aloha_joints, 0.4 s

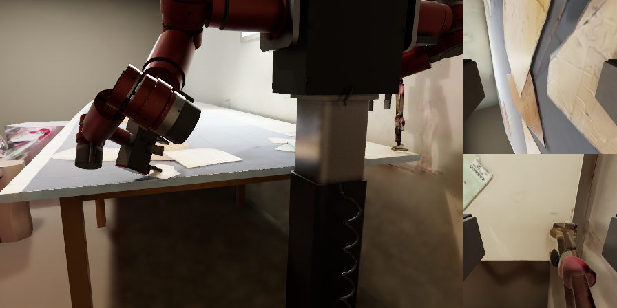R joints 155 -123 117 116 87 140 -76, 298 -434 169, -3 -3 -100, 3 -100 3, 78. L joints -33 -70 64 -110 69 -55 16, 219 450 50, 62 -62 -47, -33 33 -88, 78. Camera -811 572 273, 92 -32 -21, -32 -95 0
[-0.569, -1.218, 1.109, -1.913, 1.198, -0.966, 0.275, 1.00, 2.713, -2.149, 2.047, 2.031, 1.513, 2.446, -1.325, 1.00]

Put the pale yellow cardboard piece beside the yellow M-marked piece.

[-0.562, -1.229, 1.105, -1.903, 1.186, -0.983, 0.310, 1.00, 2.713, -2.149, 2.047, 2.031, 1.513, 2.446, -1.325, 0.98]
